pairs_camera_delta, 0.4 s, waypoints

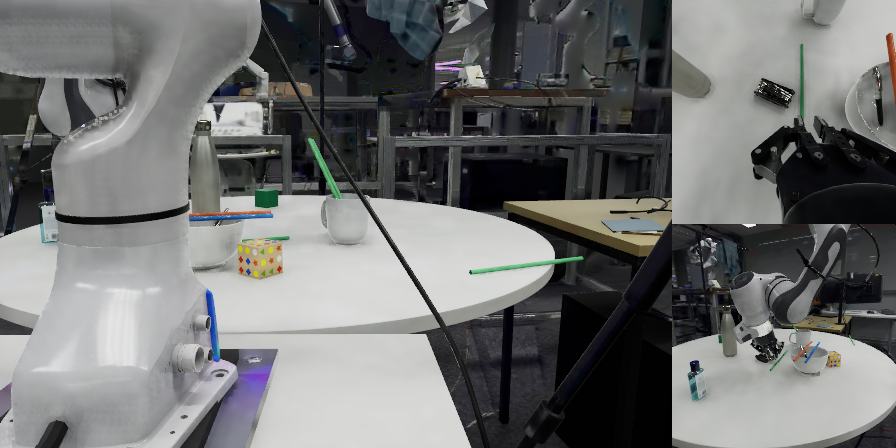R -319 -8 1108, 54 77 35, 34 18 -92, 26. Camera 262, 0 -98 -19

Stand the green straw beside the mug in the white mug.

position x=+0 y=+39 z=+8 rotation rx=+0.0 ry=-0.1 rz=+0.1 grip=+1
